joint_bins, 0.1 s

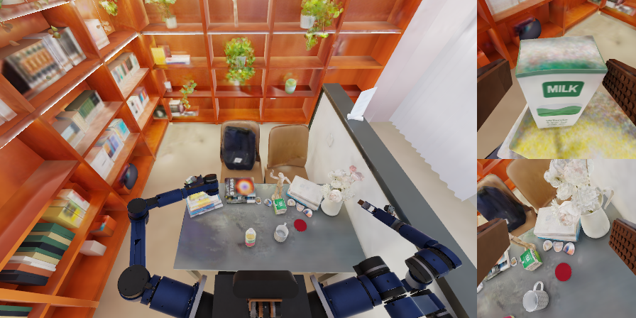R joints 86 -55 -154 -85 -122 -115, 321 -513 473, 78 1 -62, -33 -84 -43, 75. L joints 2 58 -77 137 -92 70, 637 403 223, 59 60 -54, 71 -71 0, 71. Camera -75 57 1256, 66 1 -75, 0 -100 -2

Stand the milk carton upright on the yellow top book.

128 128 128 128 128 128 255 128 128 128 128 128 128 254
